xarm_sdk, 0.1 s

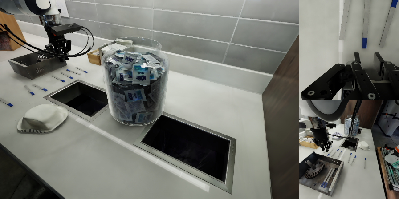R 602 276 67, 0 1 -100, -99 -14 0, 29. Camera 224 -541 395, 66 43 -61, 56 -83 3
arm.set_servo_cartesian([602.0, 276.4, 67.0, -180.0, 0.5, -82.1])
arm.set_gripper_position(280)

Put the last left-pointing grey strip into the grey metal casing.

arm.set_servo_cartesian([598.1, 270.9, 68.0, -179.7, 0.1, -82.5])
arm.set_gripper_position(275)
